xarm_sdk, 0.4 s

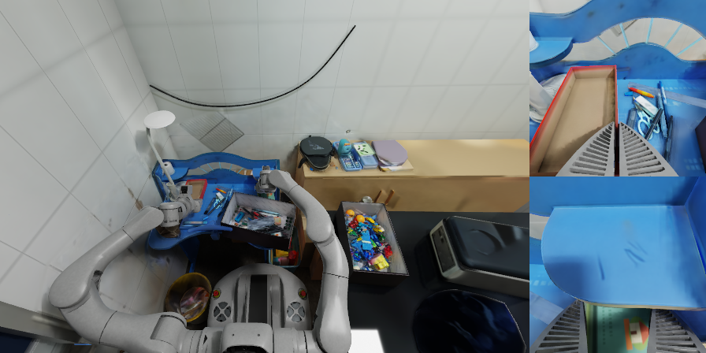R 752 -37 56, 54 5 -84, 4 -100 -4, 93. L 625 305 120, 71 -1 -71, -2 -100 0, 3. Camera -73 -59 1041, 69 2 -73, 0 -100 -2
right.set_servo_cartesian([751.9, -36.9, 56.3, -177.5, -32.8, 0.8])
right.set_gripper_position(661)
left.set_servo_cartesian([625.5, 305.4, 120.0, 179.7, -45.0, -0.7])
left.set_gripper_position(24)

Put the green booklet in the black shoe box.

right.set_servo_cartesian([751.7, -34.4, 59.9, -176.9, -32.9, 0.6])
right.set_gripper_position(632)
left.set_servo_cartesian([625.5, 305.4, 120.0, 179.6, -45.0, -0.8])
left.set_gripper_position(0)
